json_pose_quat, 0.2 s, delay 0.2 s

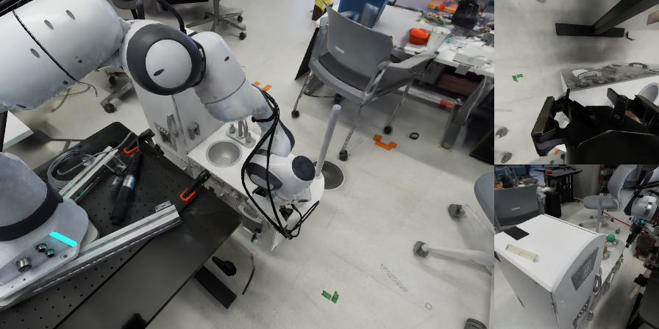R 503 -243 49, 1 28 -96, -2 96 28, 87. Camera 101 -501 900, 47 41 -78, 67 -74 0
{"arm": {"position": [0.503, -0.243, 0.049], "rotation": [0.005, -0.008, 0.990, 0.141], "gripper": 0.087}}

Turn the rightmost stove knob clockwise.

{"arm": {"position": [0.496, -0.250, 0.056], "rotation": [-0.001, -0.003, 0.991, 0.134]}}
